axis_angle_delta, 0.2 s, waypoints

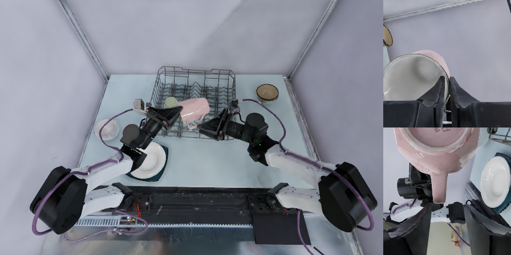R 236 -11 250, 42 90 -6, 15 -13 -98, 41. L 291 76 298, 78 -58 23, -25 6 97, 4. Camera -119 12 855, 51 2 -86, 1 -100 -2

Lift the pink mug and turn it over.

right position: 0.4 0.8 0.9; rotation: -0.29 0.91 -0.28 3.5; gripper: 4.2
left position: 0.0 0.0 0.0; rotation: -0.78 0.59 -0.23 0.1; gripper: 0.0
